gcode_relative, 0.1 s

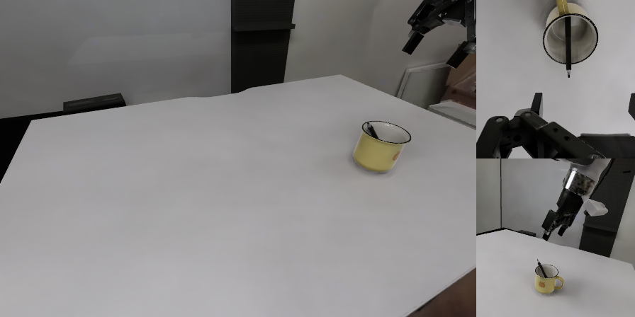R 499 -154 235, 8 33 -94, -97 23 0, 88. Camera 260 346 341, 70 -37 -61, -45 -89 2

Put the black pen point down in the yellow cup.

G91 G1 X0.0 Y0.0 Z0.0 A0.0 B0.0 C0.0 S87.9
